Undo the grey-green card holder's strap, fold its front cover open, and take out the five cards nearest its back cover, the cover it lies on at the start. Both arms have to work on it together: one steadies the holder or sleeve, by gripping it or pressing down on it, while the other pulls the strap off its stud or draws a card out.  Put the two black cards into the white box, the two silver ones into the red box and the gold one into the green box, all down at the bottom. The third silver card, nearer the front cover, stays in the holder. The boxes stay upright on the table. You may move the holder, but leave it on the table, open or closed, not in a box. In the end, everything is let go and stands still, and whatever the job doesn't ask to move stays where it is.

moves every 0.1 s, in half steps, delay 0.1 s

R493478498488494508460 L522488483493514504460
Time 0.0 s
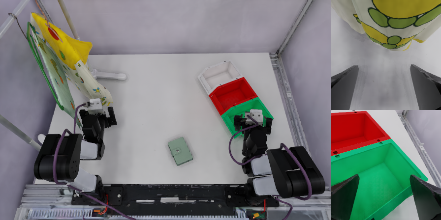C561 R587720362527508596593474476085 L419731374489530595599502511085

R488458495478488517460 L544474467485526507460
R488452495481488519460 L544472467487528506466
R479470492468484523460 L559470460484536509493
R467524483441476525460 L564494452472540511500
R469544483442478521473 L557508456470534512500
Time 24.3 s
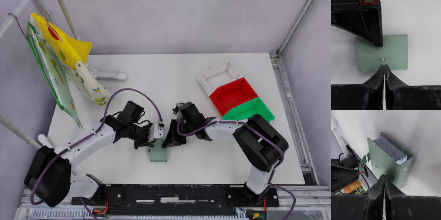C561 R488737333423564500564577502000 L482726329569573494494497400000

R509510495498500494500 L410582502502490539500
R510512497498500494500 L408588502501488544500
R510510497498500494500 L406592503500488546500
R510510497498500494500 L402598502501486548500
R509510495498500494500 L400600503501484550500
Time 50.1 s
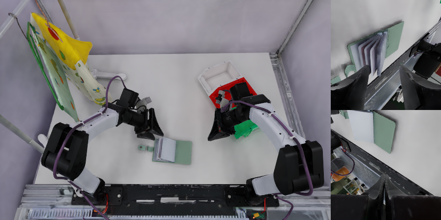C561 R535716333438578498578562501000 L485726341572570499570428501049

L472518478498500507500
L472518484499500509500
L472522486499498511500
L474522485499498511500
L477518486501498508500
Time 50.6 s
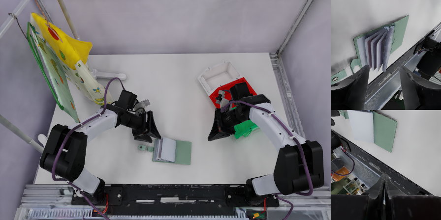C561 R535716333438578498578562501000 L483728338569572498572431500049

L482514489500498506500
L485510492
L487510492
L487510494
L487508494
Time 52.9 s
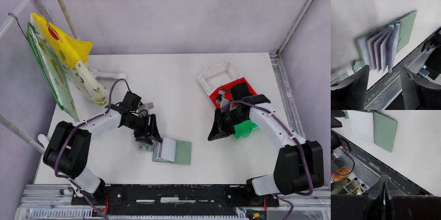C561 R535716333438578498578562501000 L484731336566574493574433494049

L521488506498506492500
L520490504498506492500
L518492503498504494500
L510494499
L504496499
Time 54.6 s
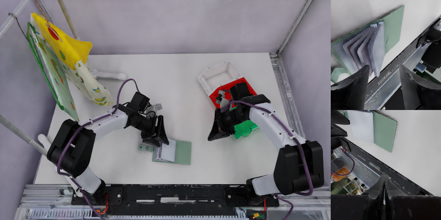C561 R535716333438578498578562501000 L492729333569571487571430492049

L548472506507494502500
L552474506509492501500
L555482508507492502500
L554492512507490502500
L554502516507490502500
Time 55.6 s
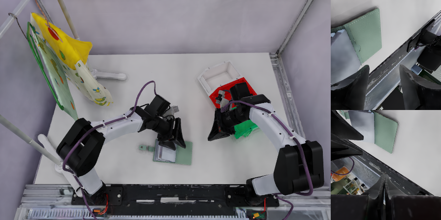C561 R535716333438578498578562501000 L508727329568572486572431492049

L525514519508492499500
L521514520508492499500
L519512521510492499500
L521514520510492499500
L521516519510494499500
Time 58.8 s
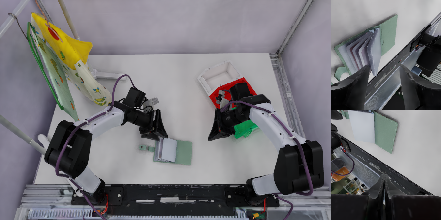C561 R535716333438578498578562501000 L490725338573568493568427494049

L481502481499506490500
L487506479497506490500
L491512478497506490500
L492514482497506490500
L493514485498504492500
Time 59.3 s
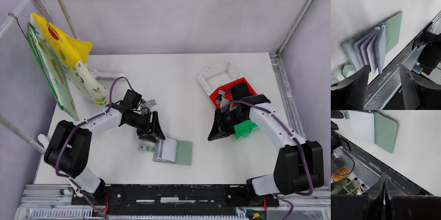C561 R535716333438578498578562501000 L488727337574567492567426493049

L491512486496504493500
L491510484496504493500
L491508484494504496500
L492506482494504496500
L492506482494504496500
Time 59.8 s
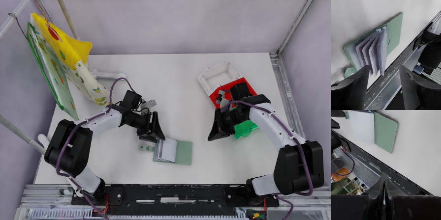C561 R535716333438578498578562501000 L488728338575566493566425492049

L492504482494504496500
L493504483494502496500
L494502489
L498498494
hold
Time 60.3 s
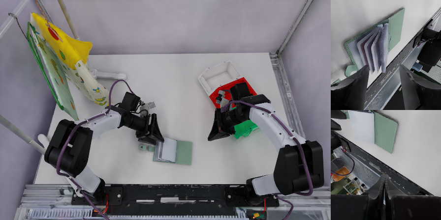C561 R535716333438578498578562501000 L487729336576565490564424493049

hold
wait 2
L506502500
L515504500
L521508500
L525510498
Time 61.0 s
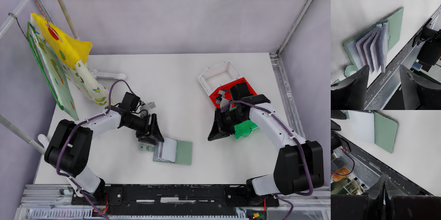C561 R535716333438578498578562501000 L487729336576564490563423492049

L528514495
L528518495
L520518498
L513516500497496505500
L515508500497496505500
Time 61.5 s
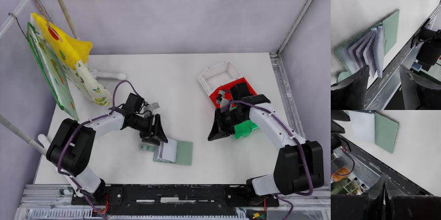C561 R535716333438578498578562501000 L491729335577563490562422492049

L520500498499498504500
L528494495
L534486493
L537480498502496506500
L538474507504494505500
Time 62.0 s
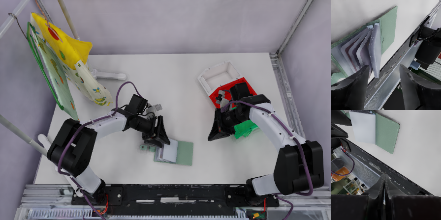C561 R535716333438578498578562501000 L494729332577563487563422493049

L530474515508492504500
L524474522509494501500
L517476522508494499500
L516478522510494499500
L516478522510494499500
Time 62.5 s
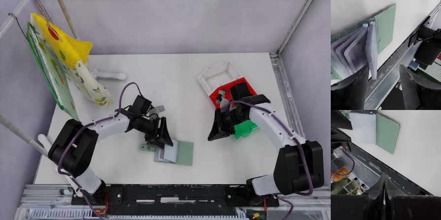C561 R535716333438578498578562501000 L496729331575564486564423495049

L516478522510496499500
L513478521510496499500
L512480517510498499500
L505488509506498498500
hold
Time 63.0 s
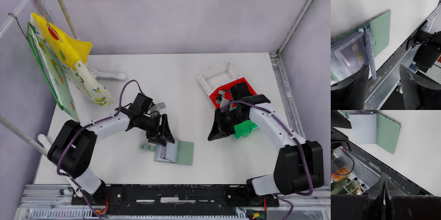C561 R535716333438578498578562501000 L498726334576565490564424493049

L499504498
L497506497
L497508497
L497508497
L496508495
L497508497
L496508495
L496506495
L498506494
L484512497499504503500
L472516497499508503500
L470518497499508503500
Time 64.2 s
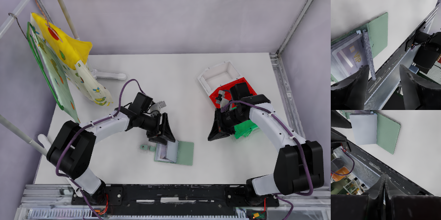C561 R535716333438578498578562501000 L498725334576564491564423492049

L465516496494506502500
L468514493494506500500
L472512490494506500500
L472510490494506500500
L479510486492506501500
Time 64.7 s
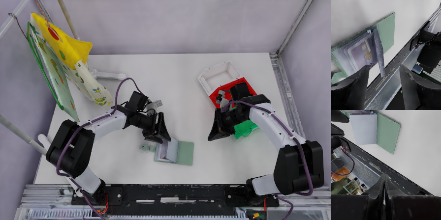C561 R535716333438578498578562501000 L494727336576565492564424489049

L481514485491506499500
L481516487491504499500
L481518487491504499500
L483518487489504499500
L488516483489504499500
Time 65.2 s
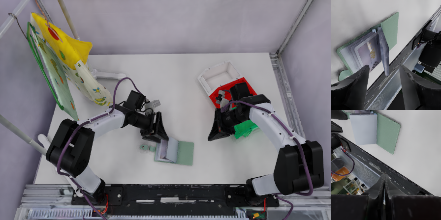C561 R535716333438578498578562501000 L491727337576565492564424488049

L489514480489504499500
L489510480489502499500
L489508480491502499500
L490508482489502499500
L493506483492502501500
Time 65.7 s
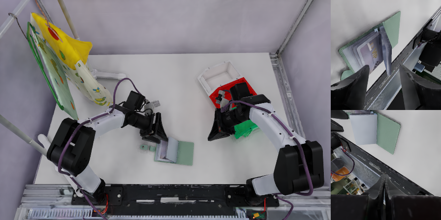C561 R535716333438578498578562501000 L491729336576565490564424489049

L497504490
L498502494
L499504496
hold
hold
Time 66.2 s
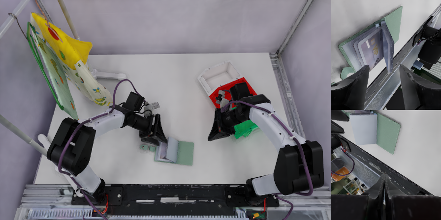C561 R535716333438578498578562501000 L490729335575564488564423491049

hold
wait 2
R473510496501504504500
R445520492501510508500
R427528490502512512500
R413528497503516516500
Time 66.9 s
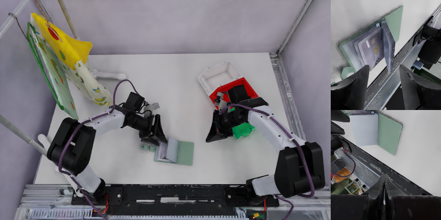C561 R532718331437578498578563500000 L490729335575564487564424491049

R408524509506520517500
R419518516507520515500
R416518521507520515500
R414520528509520514500
R422520525508518512500
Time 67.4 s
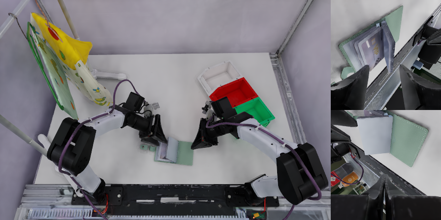C561 R517724327431573501573568494000 L490729335575564487564424491049

R423528527507516508500
R428532532506514504500
R433536532505512503500
R446530528504510501500
R456524527505508503500
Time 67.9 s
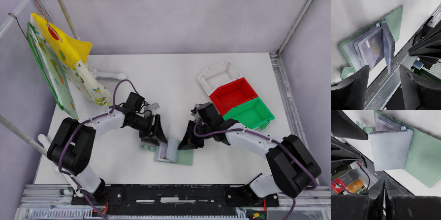C561 R504728328429570505570571492000 L490729335575564487564424491049

R462520525507508502500
R464520524507506502500
R467520521506504500500
R471518520506504500500
R471516520506504500500
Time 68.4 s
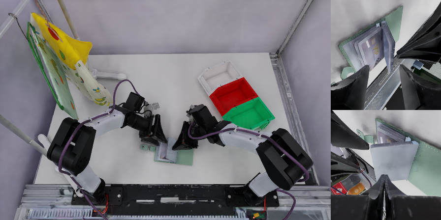C561 R500732329429570507569572490000 L490729335575564487564424491049

R471512522507504502500
R469512522507502502500
R473510521507502502500
R477506520507502502500
R479500519507502502500
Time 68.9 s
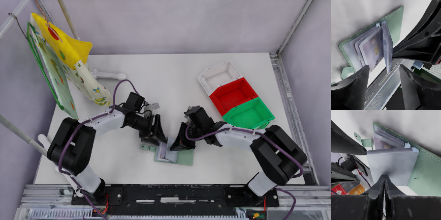C561 R498735329429570507569571490000 L490729335575564487564424491049

R481500521507502502500
R481500519506502500500
R483500518506502500500
R485500518506502500500
R492498513504502501500
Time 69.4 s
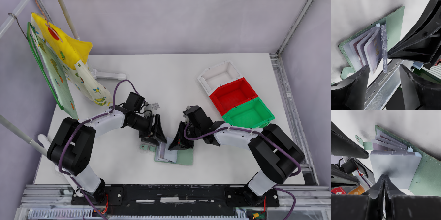C561 R496735331429570508569571490000 L490729335575564487564424491049

R496500508
hold
hold
hold
hold
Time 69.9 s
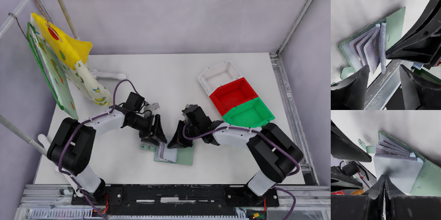C561 R495735332429570510569572491000 L490729335575565487564424491049

L498504501
L496510501
L496512501
L496510499
L496504501
L497500503
L497500503
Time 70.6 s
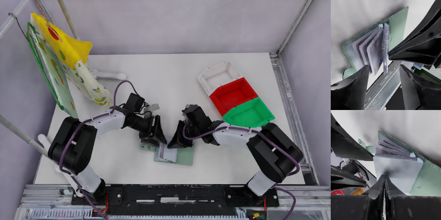C561 R495735332429570510569572491000 L490731335575565487564424491049

L497500503
L497500503
hold
hold
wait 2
L506504498
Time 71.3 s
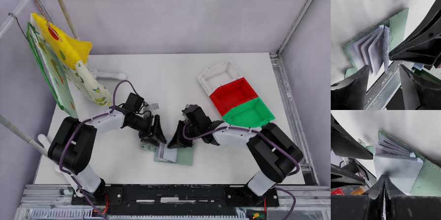C561 R495735332429570510569572491000 L489731335575565488564424491049

L510508497
L516512497
L520516496
R526482496499500496500 L518510496
R550466492499500492500 L514506498
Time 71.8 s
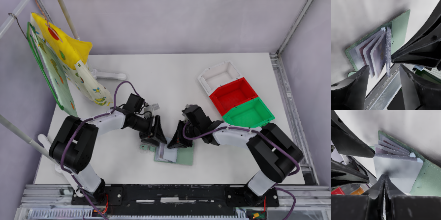C561 R495735332429570510569572491000 L490733335576564488564424490049

R550462492499500492500 L510500497
R565448494504498492500 L508500499
R575450491503496491500 L508500498
R587456484501496485500 L508500498
R599464481499496484500 L511498496
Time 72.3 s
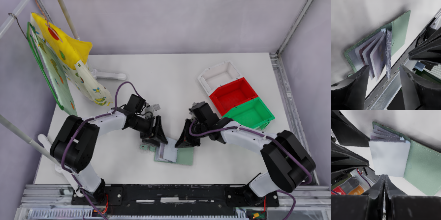C561 R504729331434574509573567488000 L491733335576564488564423490049

R601470474498494482500 L511496496
R602480471498492482500 L510496497
R573488472498492486500 L508494499
R565490473498490488500 L507492502
R555492476499492490500 L507490502
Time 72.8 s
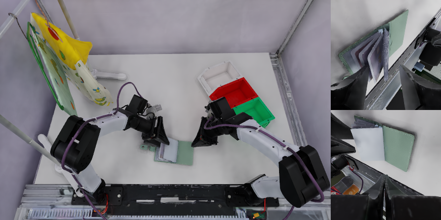C561 R521725329442581509580559486000 L492733334575565488564424491049

R557490482501492491500 L508488504
R554488485502494493500 L508486504
R544488486503494495500 L508486504
R536490486503494497500 L508484506
R532490488503494497500 L508484506
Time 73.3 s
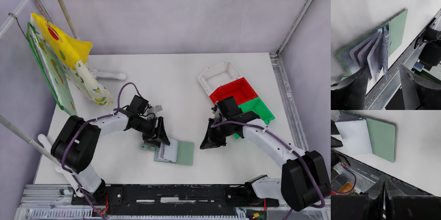C561 R529725327446584506583554486000 L493733334575565487565424492049

R529490491504496499500 L506482506
R520490491 L511478507
R515490493 L513474506
R508490493504496501500 L514470506
R507490496 L513470508
